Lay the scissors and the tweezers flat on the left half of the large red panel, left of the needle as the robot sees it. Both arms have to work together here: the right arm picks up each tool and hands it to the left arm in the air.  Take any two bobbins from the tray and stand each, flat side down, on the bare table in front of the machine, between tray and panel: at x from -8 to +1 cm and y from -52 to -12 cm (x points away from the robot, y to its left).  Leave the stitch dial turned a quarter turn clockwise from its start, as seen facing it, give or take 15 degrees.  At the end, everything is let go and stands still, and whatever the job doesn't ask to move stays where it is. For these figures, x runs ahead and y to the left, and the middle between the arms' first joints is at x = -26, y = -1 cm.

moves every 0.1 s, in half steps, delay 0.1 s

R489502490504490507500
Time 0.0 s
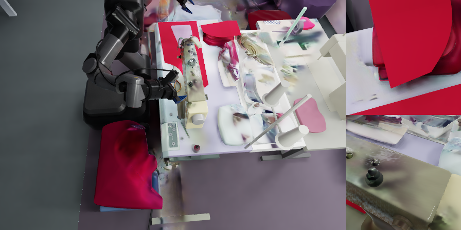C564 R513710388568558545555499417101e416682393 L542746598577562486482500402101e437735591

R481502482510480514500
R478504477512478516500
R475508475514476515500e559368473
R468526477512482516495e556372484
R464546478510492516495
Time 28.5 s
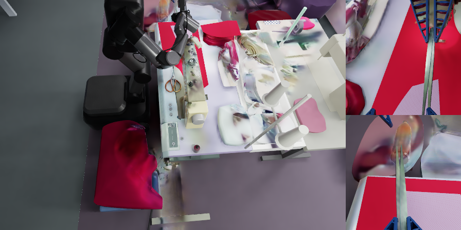C564 R512727553483547586598499520007e496709435 L509719575532554422405515471034e420686630

L504520466487522532494
L504514483492510518500
L507504496
hold
hold
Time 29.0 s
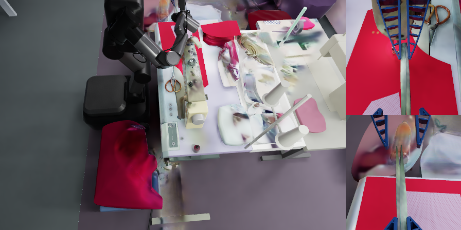C564 R512727553483547586598499520007e496709436 L510721570517553417402500481028e434682632

hold
hold
hold
hold
hold
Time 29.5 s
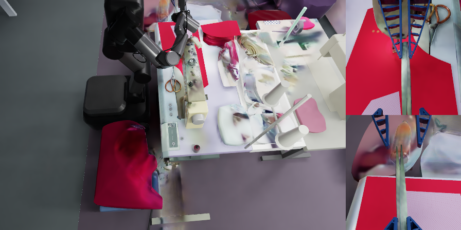C564 R512727553483547586598500520007e496710436 L510721571517553417402500480028e434683632

hold
L500516482
L501532465
L499532461
L500526467
L500514482500502498472
L498504492500502500472
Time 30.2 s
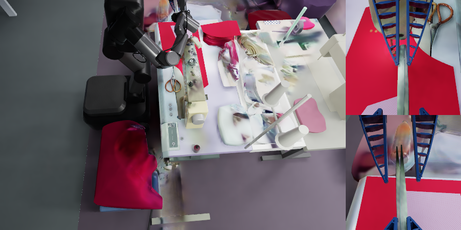C564 R512727553483547586598500520007e496710436 L510728564517553417402499480015e435686632

L500498498500500500485e500492502
L500498498500500500493
L500498498500500498493
L500500498500500498493
hold
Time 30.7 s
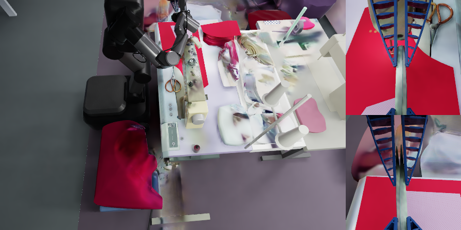C564 R512727553483547586598500520007e496710436 L510728563517553417402500480008e435685632

hold
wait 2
R500498500500500500518
R500498500500500500518
R501492496500500500514
R503488489
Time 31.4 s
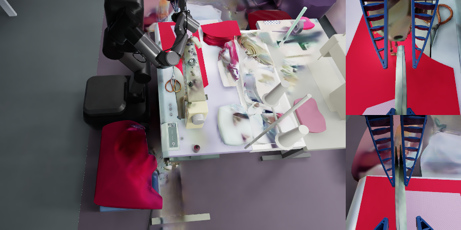C564 R512727553482547586598500520023e496709435 L510728563517553417402500480008e435687631

R506470474 L514528505499494502493
R509456461 L524556506495486503493
R499462428510484465500 L541586508495480503493
R483478399518470432500 L556604509497478503493
R475492393523476435507 L557612506500478502493
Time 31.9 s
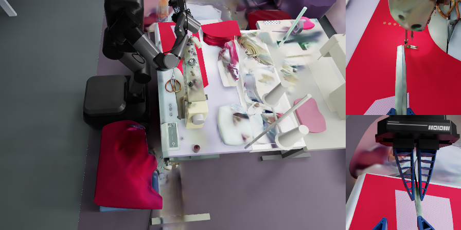C564 R511719539484545588592474530024e490708425 L518744565527551418406498467008e436695628

R473492402527484444507 L552612503502480500493
R475496409532494455508e372542431 L550612502502478500493e514578457
R475496418534498465505e365548453 L551612500500476502493e515578451
R473496418542504477507 L551612498499472502493
R471496418546508486505 L549614500500470500493
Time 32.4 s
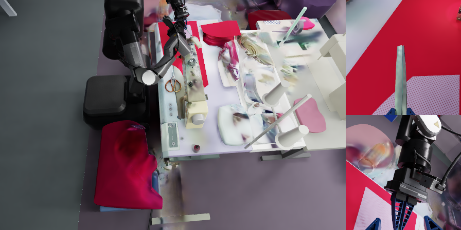C564 R504715517491520598568430521036e461716410 L533773567545552427415499447008e440713619

R472506406556516509511 L529604499500476500493
R472508396566522527509 L512592497502482501493
R481526400559526553513 L504560499502490501493
R488536412547524571509 L499530496
R496548425532520581512 L500512500
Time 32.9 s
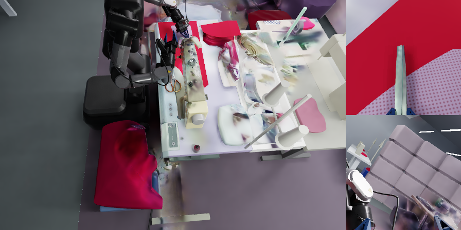C564 R498717494512471595585454475055e428723415 L537792567554553435423500436008e441723610

R500556434523516585508 L500508498
R502562442514512587511e441446471 L500504498
R499566445506510589507e449434459
R492572451499510589510 L500500500500502500520
R489572455499510587507 L500500500500502500520
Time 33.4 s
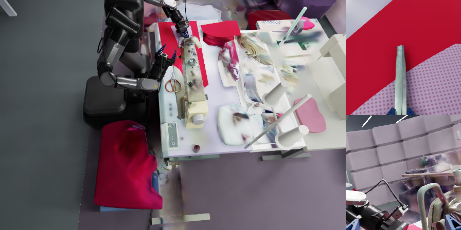C564 R500733478545483588587532462071e413711410 L536793567554553435423500437012e441722610

R485574458495512586509 L495462505498500500515
R482576461493512586506 L489426513
R478576462493514586509 L485414524
R479576464492516584507 L480416526e462462536
R477574467492520582506 L487452516e475482516
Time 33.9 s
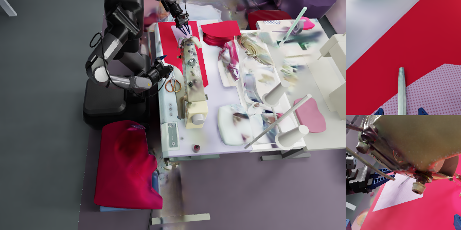C564 R497753467554528580532581450086e414689397 L534776570554553434423499436027e437717616

R476574469492524582500 L496486507
R474570471494528582500 L496502501
R477566473493532580500
R482558478491536572500
R485550481489538565500
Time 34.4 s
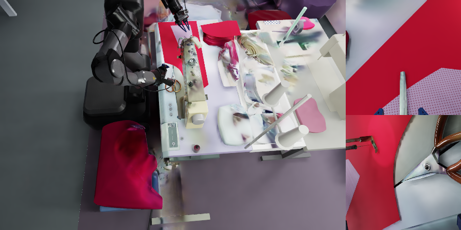C564 R492771458539568562454573449088e435672387 L534774570554553434423500436027e434715617

R490542486489536554500
R497532488490530544500
R507526494489534538500
R510528491483540539500
R516522498477544541500
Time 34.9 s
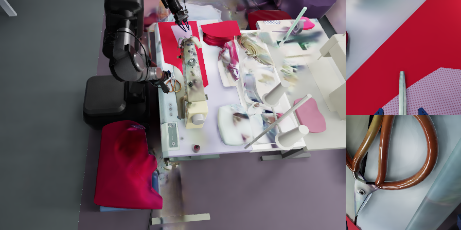C564 R489782453522589541412536469088e456670388 L533774570554553434423500437027e434715617

R519520501473546540500
R526508506468538529500
R537496507466530519500e563570528
R537488509470520512500e564558532
R535488508473510507500
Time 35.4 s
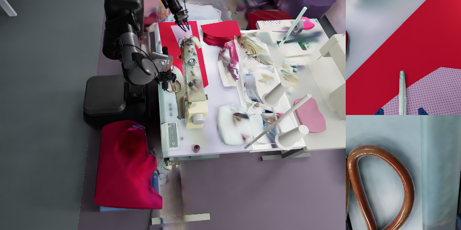C564 R494785451505600506400505496088e466682392 L533774570554553434423500437027e434715617

R522492507486504501500
R513496509
hold
hold
R524516504500496500476
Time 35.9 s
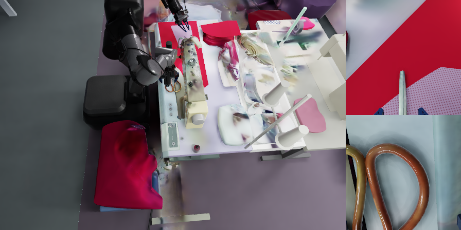C564 R496784452504600500400504497088e473688396 L533774570554553434423500437027e434715617

R545530507500492500476
R544536510502494500473
R535534508502496500485
R520530505500498500493
R509524504
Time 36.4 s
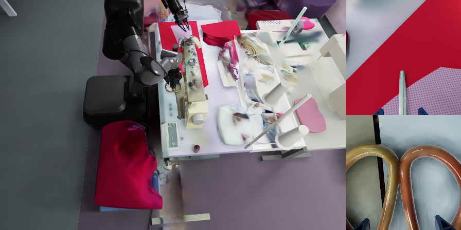C564 R505792453504600500400504493052e475693399 L533774570554553434423500437027e434715617

R503512503500498500460
R500504500500498500460
R500502500500500500462
R500502500500500500467
R500500500500500500467
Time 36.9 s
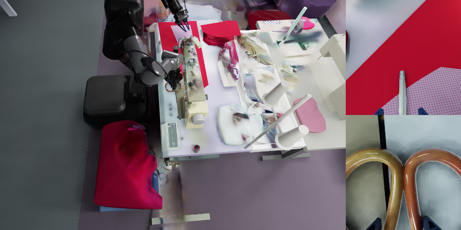C564 R505793453504600500400504492033e475693399 L533774570554553434423500437027e435714618

R500500500500500500467
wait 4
R481474505513496501490 L498482509502506501500
R461446510525494502490 L494466516505514503500
R450434549530490505490 L497446521504516501510
R451434593532486506490 L496438524504514501510
R462444627529490507490 L490432527504514499514
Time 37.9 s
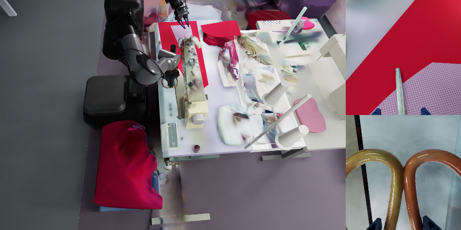C564 R496782464499598521401502486033e473689397 L531766575545556431417499445036e436709622

R475456630520498507490 L485428524504516499509
R480458643516504508490e543582555 L470434522501518498511
R483458640511508510490e547586575 L459438516497520497507
R486452644506512507490 L443450512498522499506
R489448639501514506490 L438456509500526498500
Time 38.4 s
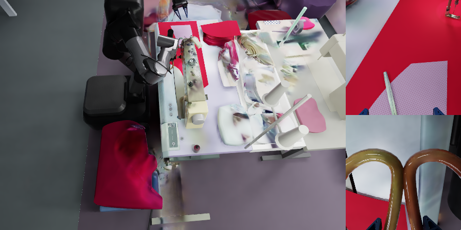C564 R490773497493595531400495495033e483701413 L522750579533556424408500460051e436700627

R496442639495510503490 L437466505498528499500e490480509
R502442633488508501490 L441472504498526499500
R521436633483498496490 L449478502496522499500
R537438625476490494490 L455480501496522499500
R570448616474482486490 L479502483498512499500e504478507
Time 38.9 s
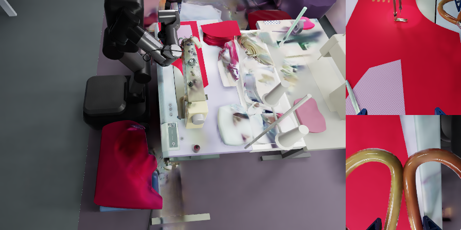C564 R493759529493598517400493500033e501704450 L506743580514553417402499482052e434695629

R590460605473476482490e531388665 L501518465e507484504
R589480577477480483490e513400620 L501528456
R584492555485484483490 L506524457
R546500526492492492490 L506518466
R513498509 L506512474
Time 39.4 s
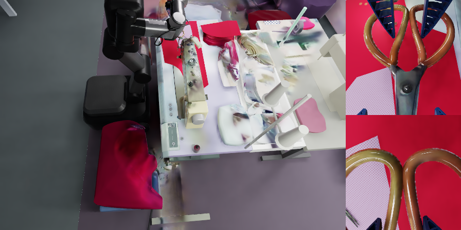C564 R511755547503600501401503484033e506687480 L507748571514553417401500483052e435695629

Re506474500 L503506487e507494502
Re508474498 L502500493e505492503
R508494498
R502496500
hold
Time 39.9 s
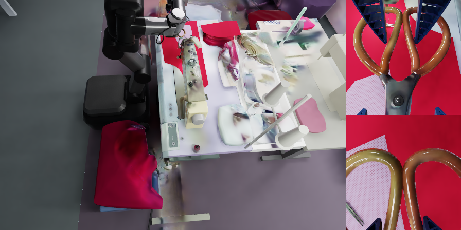C564 R511755547504600500401504484033e506684481 L507749570514553417401500483052e435695629

hold
hold
hold
hold
hold
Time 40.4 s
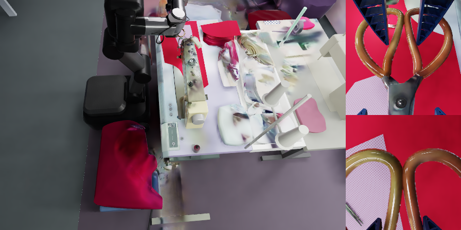C564 R511755547503600500401503484033e506684481 L508749570514553416401500484052e436696629

hold
L504516483500504500500
L507532463500508500500
L507532461498506500500
L506526468498504500500
L504514484500502500460
L501504496500502500460
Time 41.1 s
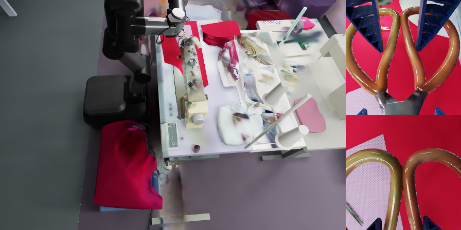C564 R511755547503600500401503484033e506684481 L509755562510553416401500488040e440700627

L500500502500500500461
L500502502500500502461
L500502500500500502461
hold
hold
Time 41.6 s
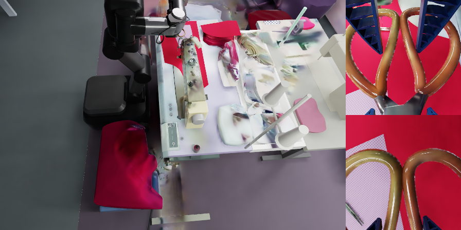C564 R511755547504600501401504484033e506683481 L509755562510553416401500488040e440701626

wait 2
R500500500500500500519
R500500500500500500519
R500492500500500500517
R500484500e506466499
R500460502e510448498 L496524516500494500490
R510440498 L489550530502488501490
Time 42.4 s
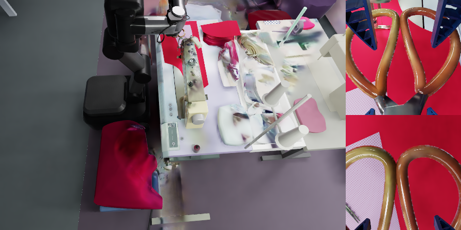C564 R510751547502600500401502483051e507680479 L509757563511553416401500487040e438702626

R485444491512500491500 L474576554499480504490
R463454484525502485500 L466584570492474502490
R458468482524498488500 L457598568496472501490
R465476484518498489500e513482452 L454604557500474500490
R482488492511500493500e506484474 L463594540502478500490
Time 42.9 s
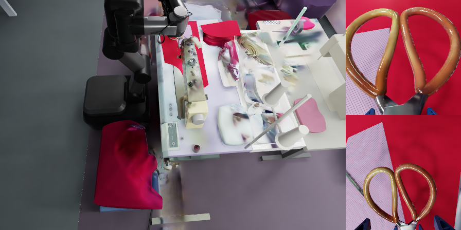C564 R503740544512598516402514486051e511674471 L501780578528552419405499467040e429708622

R497496497 L472582530504478499490
L487550514502488500490
L493528504
L502510500
L500508498
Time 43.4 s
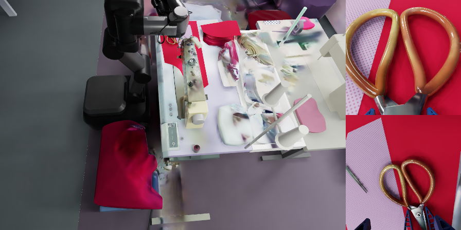C564 R503740544513598517402516485051e511673468 L497792582535553423409499458040e425714618

L500504498
hold
hold
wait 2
L498498499500502500514
L497498497500500500514
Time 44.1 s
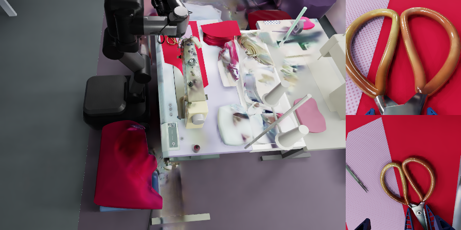C564 R503740544513598517402516486051e511673468 L497793582535553423409499459040e424713618

L495462505500500500512
L492428518
L491412531
L487414530
L490450519
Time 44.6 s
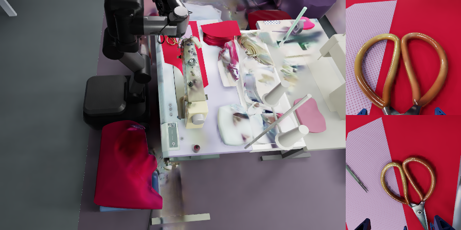C564 R503740544513598517402516486051e511673468 L496776585535552422409500459052e420705622

L494486508
hold
hold
hold
hold
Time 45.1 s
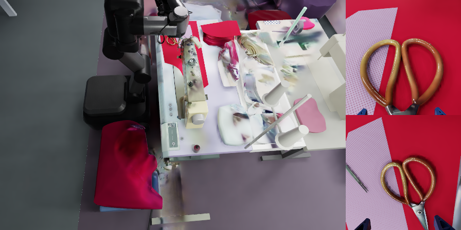C564 R503740544513598517402516486051e511673468 L495774586535553423409500459052e418702624

hold
hold
hold
hold
hold
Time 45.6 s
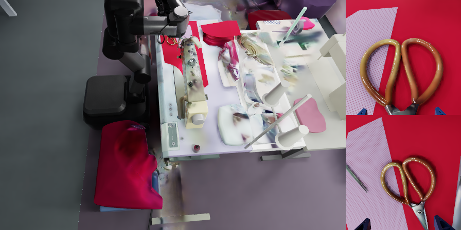C564 R503740544513598517402516486051e511673468 L495774586535553423409500459052e418702624

hold
hold
hold
hold
hold
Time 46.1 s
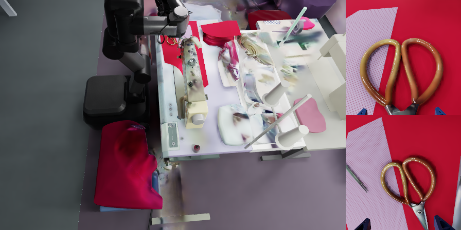C564 R503740544513598517402516486051e511673468 L495774586535553423409500459052e418702624

done
